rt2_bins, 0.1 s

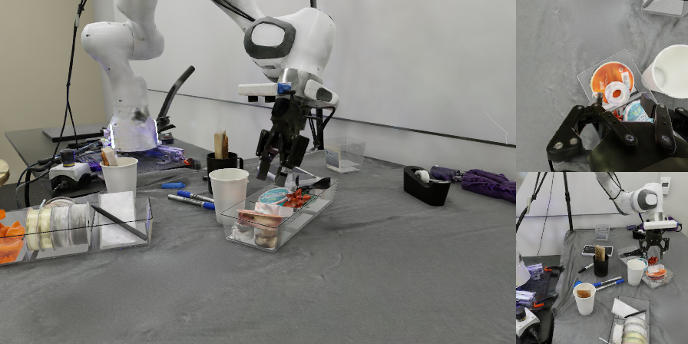R 671 27 115, 3 -40 -92, -98 15 -9, 63. Camera 1236 -448 353, -75 59 -29, 62 79 0

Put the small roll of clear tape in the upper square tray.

0 129 127 126 128 128 128 63
